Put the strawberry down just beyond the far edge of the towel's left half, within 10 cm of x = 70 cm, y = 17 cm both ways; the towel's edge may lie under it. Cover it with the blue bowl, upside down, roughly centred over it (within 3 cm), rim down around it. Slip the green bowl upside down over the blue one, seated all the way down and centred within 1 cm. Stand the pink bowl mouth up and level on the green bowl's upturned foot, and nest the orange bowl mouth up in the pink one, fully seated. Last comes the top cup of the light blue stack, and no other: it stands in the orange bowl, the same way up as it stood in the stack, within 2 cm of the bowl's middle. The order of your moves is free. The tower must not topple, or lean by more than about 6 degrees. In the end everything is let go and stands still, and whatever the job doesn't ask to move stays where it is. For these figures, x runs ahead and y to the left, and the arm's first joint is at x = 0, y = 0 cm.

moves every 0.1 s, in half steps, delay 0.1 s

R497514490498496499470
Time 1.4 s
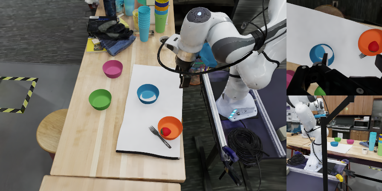C553 R539689413496599511512511401088e659611433

R495528479498490499470
R488554459496482499472
R482576442494474498483
R476600422493466495493
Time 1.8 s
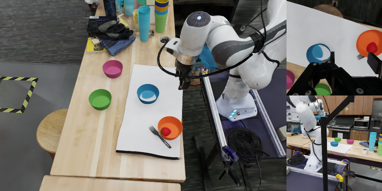C553 R539694409496599509518510402058e655609434

R474616411492460493500
R472624404490456492500
R470628403490456492500
R471620408490458492500
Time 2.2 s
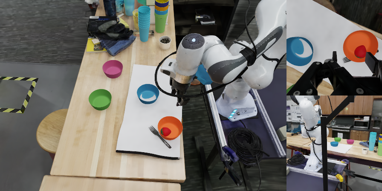C553 R536708398496600506535507406058e645605434

R473612415490462492500
R476590429492468493500
R477570442494474493500
R479540460495484496500
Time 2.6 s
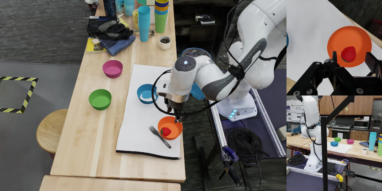C553 R534725388499600502551502414058e629600431

R481516471496490499500
R484502479496494500500
R487496484
R489494485
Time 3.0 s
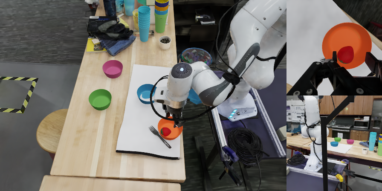C553 R533729385500600501555501416058e622600429

R490496486
R492496488
R494500493
R495502496
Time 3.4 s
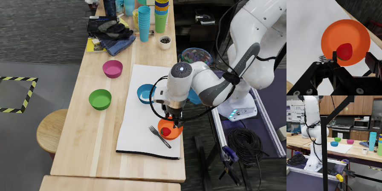C553 R532728384499600500556500417058e622600429

hold
hold
hold
hold
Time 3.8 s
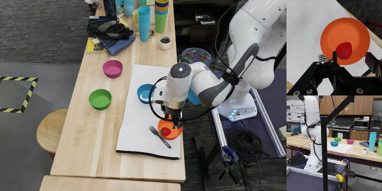C553 R532728383500600500556500417058e621600428

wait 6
R494502500500494500494
R487508495500488500494
R481522493500486500500
R478536491501486498500
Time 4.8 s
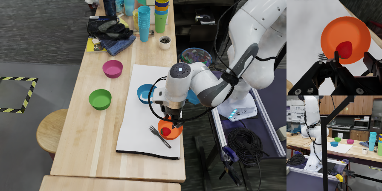C553 R531728383499600499558500419052e620600428

R482560495503490499500
R488576498503494499500
R491588501
R497592503
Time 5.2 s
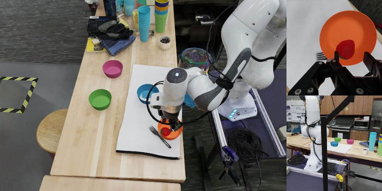C553 R529736381499600498562499421052e612600426

R500582504
R502570505
R504544506
R505524504
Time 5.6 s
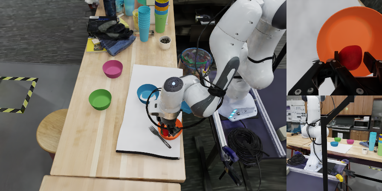C553 R528747382500600498563498422052e602601423

R503508503
R503502503
R503500503
R503500503
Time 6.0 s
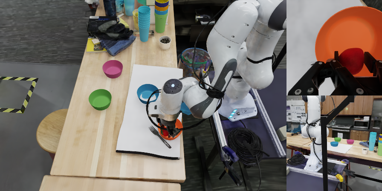C553 R528749382501600499563498423052e599602422

R503500503
R503500503
R503500503
R503500503
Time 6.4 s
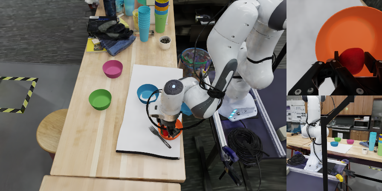C553 R528749382500600500562500422052e599602422

R504500501
R504500501
hold
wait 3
R500498500500498500460
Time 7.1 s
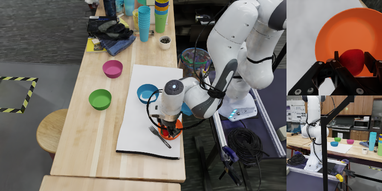C553 R528749382500600500562500422052e599602422

R500498500500498500460
R500498500500498500460
R502498501500498500460
R502498501500500500460
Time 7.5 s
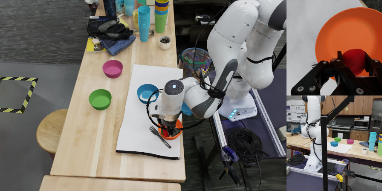C553 R528749382500600500562500422041e599602422

R502498501500500500460
R500476500
R500454500
R500422500
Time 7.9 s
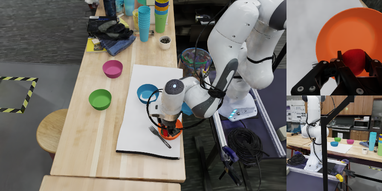C553 R528747382499600500562501422041e602601423

R503398499
R485404494500508496490
R465420491497516497490
R420456485498534495490
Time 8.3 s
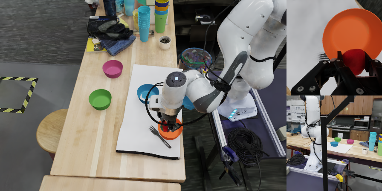C553 R526736382497600501561502421041e610600425

R381488480498552493490
R346512478497566490490
R321528475498574489490
R309538472498578489490
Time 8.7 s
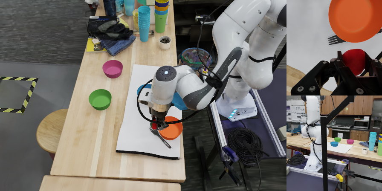C553 R512729380495600499540501408041e605601424

R303542472500578489490
R301544471500578489490
R301542471502578490490
R301540471502578490490
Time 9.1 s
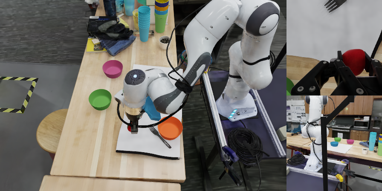C553 R486732377496600499502499400041e583608420

R301540471502578490490
R320540472501572492490
R336542474503564493490
R378560477503546493490
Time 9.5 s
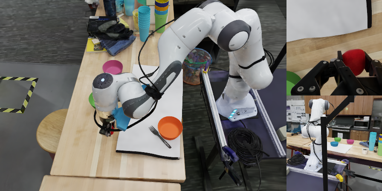C553 R461734375497600499465498406041e565620416

R413574480503532493490
R448582485501518492490
R470582489501512492490
R481570493500508494490
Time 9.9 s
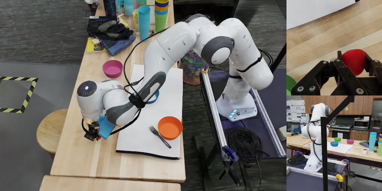C553 R449742373498600500451499413041e555632412

R485560494501506496490
R485542494
R485530494
R485522494
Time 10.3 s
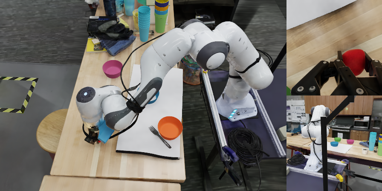C553 R449748373499600500450500414041e552636411

R487518495
R486518497
R491518496
R493514495
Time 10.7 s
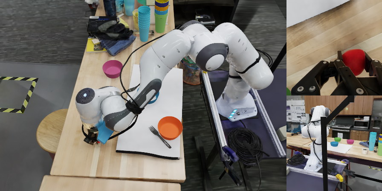C553 R448749372499600501449500414041e552637411

R497508497
hold
hold
R506498502
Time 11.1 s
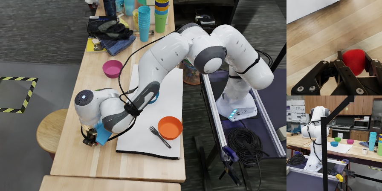C553 R446751372499600500448500414041e551639410

R506498502
R506498502
R506498502
R504498501
R504498501
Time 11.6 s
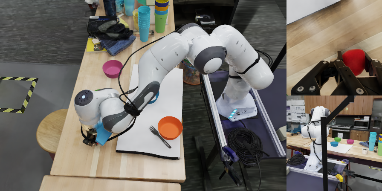C553 R447751372500600500448500414041e550639410

R504498501
R504498501
R502496501498498499515
R502496501498498499515
R502496501498498499515
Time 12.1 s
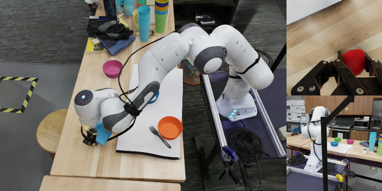C553 R447751372500600500448500415046e550639410

R502496501500498500510
R502474501
R502452501
R509430510
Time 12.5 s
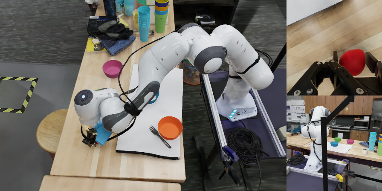C553 R447750372500600500448500415056e551638410

R515416516498500499500
R542432542495502502500
R569454567494504504500
R603478599492506505500
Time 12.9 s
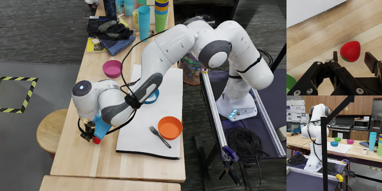C553 R448739374500600500447499415056e555632412

R624488618490508509500
R641490631489510511500
R651488632489510511500
R655484632489510513500
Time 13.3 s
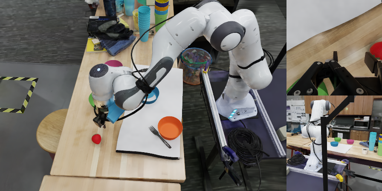C553 R463737393497600494442494419056e568618421

R656482630491510514500
R654482629491510514500
R650482628492510516500
R646482628492510516500
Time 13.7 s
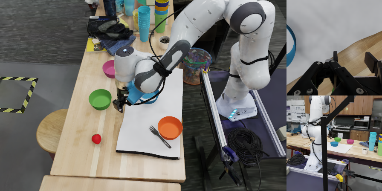C553 R483735412494599489437487424056e585607428

R644482628492510516500
R642480627492512516500
R640480628494512517500
R631482618494510515500
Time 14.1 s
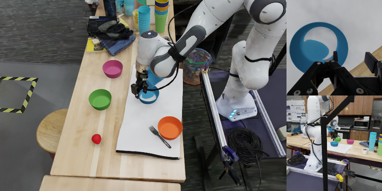C553 R502733432489598483432480429056e603601432

R621482608496508516500
R595486583497506514500
R573488560498506512500
R545492532501502509500
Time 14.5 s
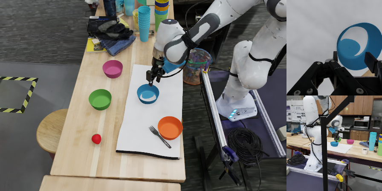C553 R515732446484597481430475433056e616600435

R526496516502500507500
R514500508
R508502507
R505504508
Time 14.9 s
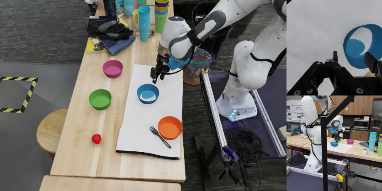C553 R519731448482596480430473434056e622600435

R505504508
R505502508
R503500508
R502500505
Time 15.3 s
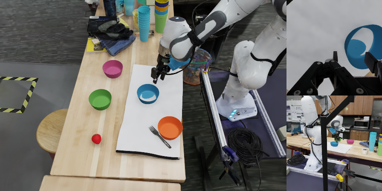C553 R520731448481596481431473433056e622600435

hold
hold
hold
hold
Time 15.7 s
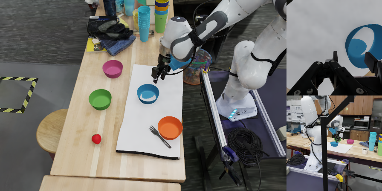C553 R520731449480596481431473433056e623600435

hold
R491516495500500500478
R485532490500500500478
R482554487501500498481
R480572484501500496491
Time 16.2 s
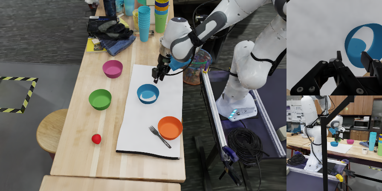C553 R520732448479596481431472434039e622600435

R482572487
R482568491
R482546495
R482528497
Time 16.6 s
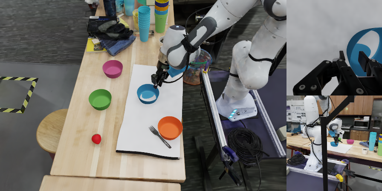C553 R519741446479596481430472434034e613600436

R481514499
R481506499
R481504499
R482504497
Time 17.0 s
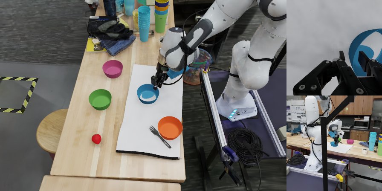C553 R518742446480596482430473434034e609600436

R485506499
R490508498
R496506499
hold
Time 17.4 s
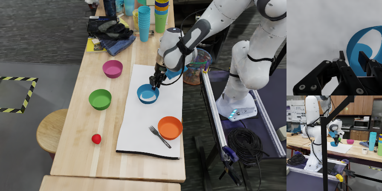C553 R517743446480596482430473433034e607600436

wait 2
R503496499
R503496499
R503496499
R503496499
R503496499
R503496499
R503496499
R503496499497500501466
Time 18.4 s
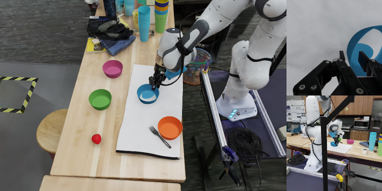C553 R516744446481596482430474433034e606600436

R503496499497500501466
R503498499498500499469
R503498497500498500479
R504500495500498500489
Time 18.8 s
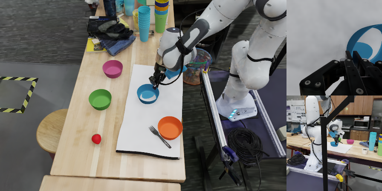C553 R516743446480596481430473434003e607600436

R503500497
R503478497
R503456497
R503436499
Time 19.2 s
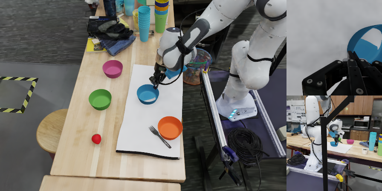C553 R516742446481596481431473433003e608600436

R503422503
R503440503
R503464503503506499498
R506486502503506497498
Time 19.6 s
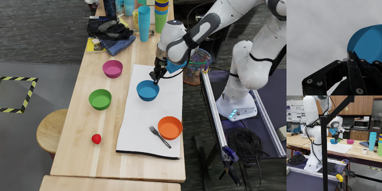C553 R516733446480596480433471432003e617600436

R506500502503506497498
R506506502503504497498
R505504504503504497498
R502502505
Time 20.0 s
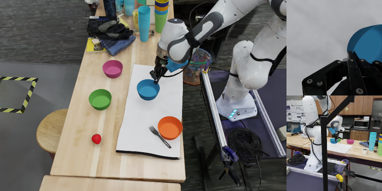C553 R517732445480596480432471433003e619600435

R499502504
hold
hold
hold
